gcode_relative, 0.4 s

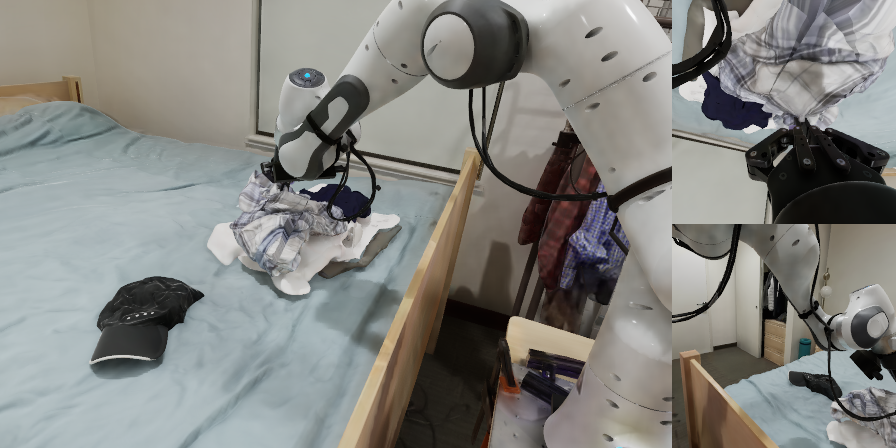R 723 -358 194, 36 -42 -84, 71 70 -4, 9. Camera 198 550 581, 35 -84 -42, -91 -42 9

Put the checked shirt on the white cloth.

G91 G1 X-0.3 Y-0.2 Z-0.4 A-0.1 B0.0 C0.1 S52.7
